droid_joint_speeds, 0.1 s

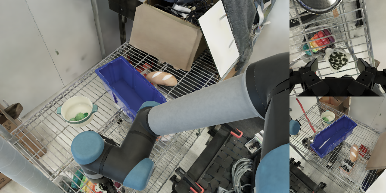R joints -159 -54 105 -141 -90 121, 507 341 42, 0 0 -100, -99 17 0, 82. Camera 262 404 825, 40 -42 -81, -72 -69 0

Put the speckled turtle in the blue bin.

[0.01, 0.00, 0.02, -0.02, -0.04, 0.50, 0.04]
